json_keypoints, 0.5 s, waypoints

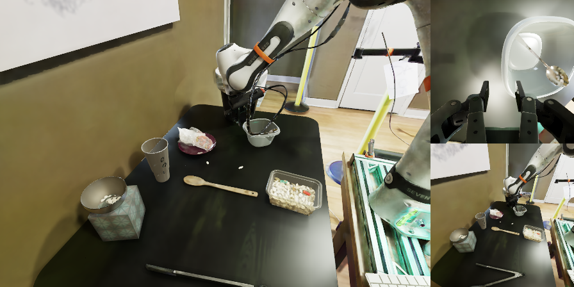R 548 -259 137, -22 -15 -96, -74 -62 26, 40. Camera 341 560 637, 32 -74 -59, -93 -38 -3
{"arm": {"points": [573.7, -241.4, 253.0, 569.7, -240.8, 129.3, 525.4, -278.0, 145.2]}}

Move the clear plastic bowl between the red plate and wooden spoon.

{"arm": {"points": [563.1, -258.2, 184.2, 559.6, -259.8, 60.6, 514.5, -296.7, 77.1]}}
